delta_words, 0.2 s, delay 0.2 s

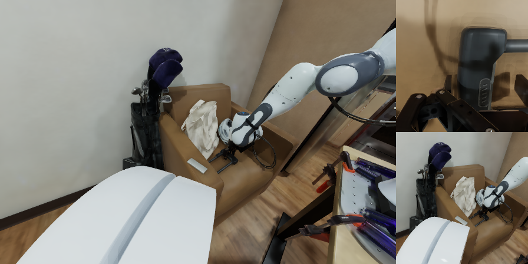R 287 662 646, 1 100 -1, -78 0 -62, 78. Camera 472, 6 59 81, 100 -10 0

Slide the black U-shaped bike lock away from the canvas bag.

R left 2 down 10 away 5 tipaway 0 open 1
